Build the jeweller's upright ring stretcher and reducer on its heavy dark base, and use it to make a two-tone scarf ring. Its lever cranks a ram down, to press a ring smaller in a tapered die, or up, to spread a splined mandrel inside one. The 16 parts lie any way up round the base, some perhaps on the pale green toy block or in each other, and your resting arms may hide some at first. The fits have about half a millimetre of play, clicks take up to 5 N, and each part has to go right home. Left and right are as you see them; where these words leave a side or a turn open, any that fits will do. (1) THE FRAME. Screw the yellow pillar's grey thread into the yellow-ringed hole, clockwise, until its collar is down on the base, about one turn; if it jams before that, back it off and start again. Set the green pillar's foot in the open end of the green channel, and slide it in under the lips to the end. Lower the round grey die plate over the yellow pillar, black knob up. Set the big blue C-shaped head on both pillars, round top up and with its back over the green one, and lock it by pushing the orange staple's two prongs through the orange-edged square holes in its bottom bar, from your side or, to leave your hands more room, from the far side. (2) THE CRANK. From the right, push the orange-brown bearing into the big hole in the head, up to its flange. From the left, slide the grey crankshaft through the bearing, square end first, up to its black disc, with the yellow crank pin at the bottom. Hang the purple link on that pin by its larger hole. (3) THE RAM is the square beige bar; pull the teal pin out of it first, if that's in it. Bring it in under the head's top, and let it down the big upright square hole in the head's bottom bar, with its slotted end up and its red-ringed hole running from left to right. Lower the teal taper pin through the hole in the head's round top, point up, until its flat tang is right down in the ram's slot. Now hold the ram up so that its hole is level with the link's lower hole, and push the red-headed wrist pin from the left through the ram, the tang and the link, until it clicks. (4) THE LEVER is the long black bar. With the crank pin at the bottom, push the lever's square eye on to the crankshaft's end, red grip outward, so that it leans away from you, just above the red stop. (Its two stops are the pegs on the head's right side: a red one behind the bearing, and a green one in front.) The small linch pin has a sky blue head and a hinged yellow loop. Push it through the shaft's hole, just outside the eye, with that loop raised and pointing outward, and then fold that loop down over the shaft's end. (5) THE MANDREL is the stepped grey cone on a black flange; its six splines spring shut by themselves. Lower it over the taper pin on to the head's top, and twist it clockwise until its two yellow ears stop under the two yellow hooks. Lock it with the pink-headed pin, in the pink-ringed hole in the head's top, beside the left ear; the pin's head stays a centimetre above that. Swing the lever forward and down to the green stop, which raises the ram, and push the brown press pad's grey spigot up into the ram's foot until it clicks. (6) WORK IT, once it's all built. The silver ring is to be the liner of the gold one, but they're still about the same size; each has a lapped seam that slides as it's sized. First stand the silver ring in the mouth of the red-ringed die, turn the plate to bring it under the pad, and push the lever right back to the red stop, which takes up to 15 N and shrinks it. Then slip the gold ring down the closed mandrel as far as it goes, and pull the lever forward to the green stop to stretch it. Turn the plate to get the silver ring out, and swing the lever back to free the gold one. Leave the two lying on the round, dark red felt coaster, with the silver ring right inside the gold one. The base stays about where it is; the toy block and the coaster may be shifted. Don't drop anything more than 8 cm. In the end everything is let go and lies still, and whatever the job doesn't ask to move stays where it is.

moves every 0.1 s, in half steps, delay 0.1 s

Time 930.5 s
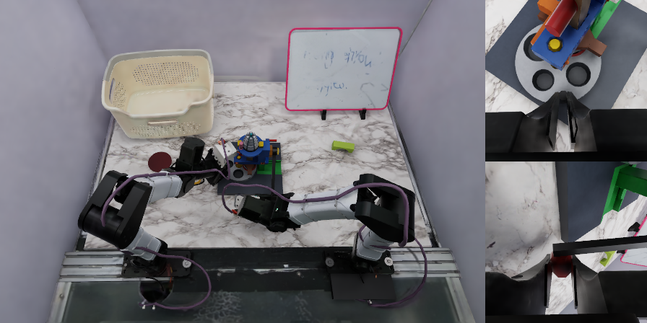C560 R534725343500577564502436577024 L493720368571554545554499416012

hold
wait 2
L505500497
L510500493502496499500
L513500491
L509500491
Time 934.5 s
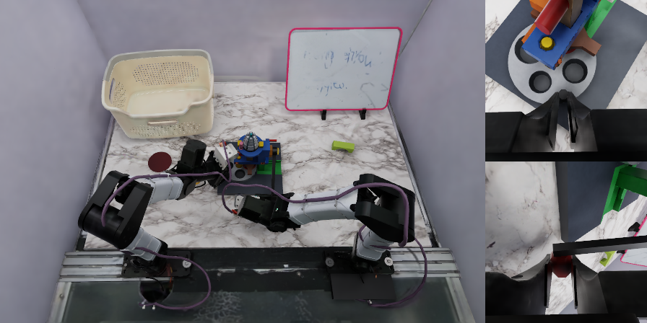C560 R534725343500577564502436577024 L494721366572554544554497416012

L494496512
L494496512
L494496512
L494496512
L494496512
L494496512
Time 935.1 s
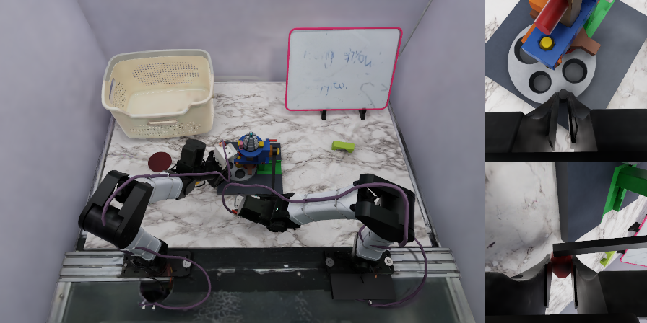C560 R534725343500577564502436577024 L494721366572554543553497415012

L495496511
L495496511
L495496511
L497496510
L497496510
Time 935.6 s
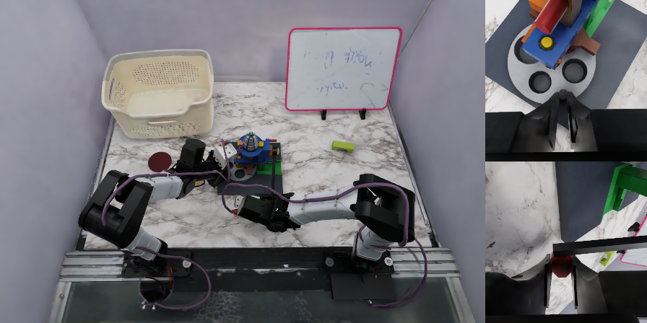C560 R534725343500577564502436577024 L493721366572554543553496415012

L497496510
L499496508
L499496508
L499496508
L499496508
L499496506
L499496506
L499496506
L499496506
L499496506
L499496506
L499496506
L501496504
L501496504
L501496504
L501496504
L502496503
L502496503
L501496502
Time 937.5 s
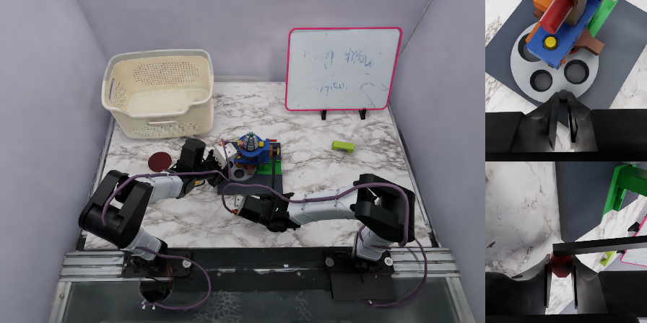C560 R534725343500577564502436577024 L493721367571555545555498416012

L503496500
L503498500
L503498500
L503496500502502499514
L503498500502502499514
L503498498499504498511
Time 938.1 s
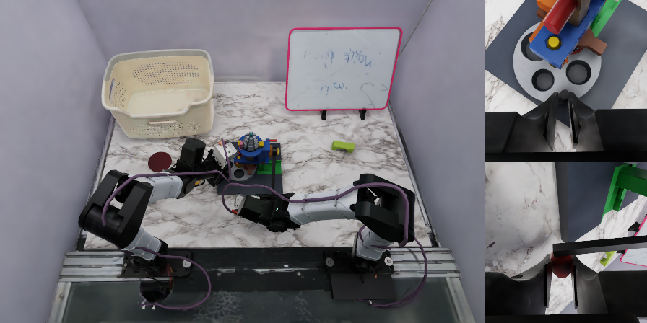C560 R534725343500577564502436577024 L492721369569555547557500418026

L509498491498508497500
L510498490498508497500
L510498490498508497500
L509498491498508497500
L507498490498506497500
L507500490496506498500
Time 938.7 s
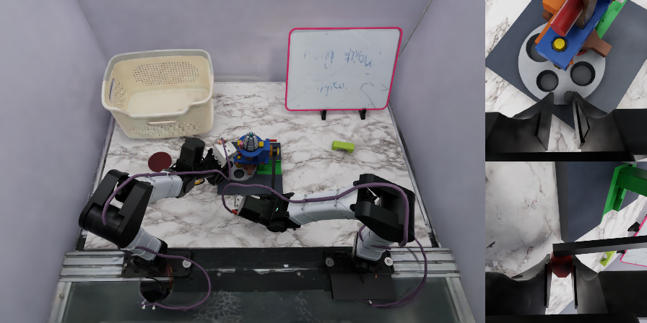C560 R534725343500577564502436577024 L492721369570554547555500417027

L505504489
L503504490
L501506492
L500506493
L498506494
